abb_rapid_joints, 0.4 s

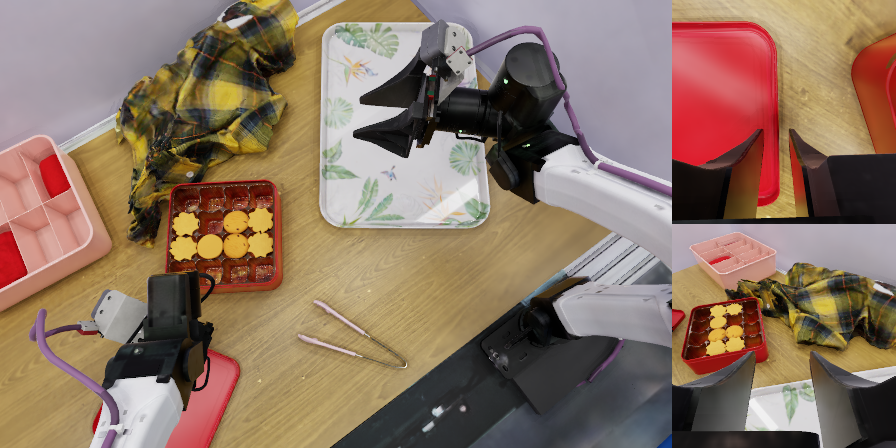R joints -8 80 39 41 -54 0, 388 -219 232, 70 72 -1, 72 -70 -1, 51. L joints -30 100 58 -34 -26 -61, 310 183 31, 40 28 -87, 56 -83 -1, 24. Camera 150 -5 752, 24 -16 -96, -58 -82 -1
T_ROB_R: MoveAbsJ [-8.0,79.8,38.7,40.7,-54.1,-0.1], vmax, fine, tool0;
T_ROB_R: g_MoveTo 50.7;
T_ROB_L: MoveAbsJ [-30.1,100.2,58.2,-34.2,-26.4,-61.0], vmax, fine, tool0;
T_ROB_L: g_MoveTo 24.2;

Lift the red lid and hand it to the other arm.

T_ROB_R: g_MoveTo 50.2;
T_ROB_L: MoveAbsJ [-30.5,101.9,57.9,-33.1,-26.7,-61.8], vmax, fine, tool0;
T_ROB_L: g_MoveTo 23.8;
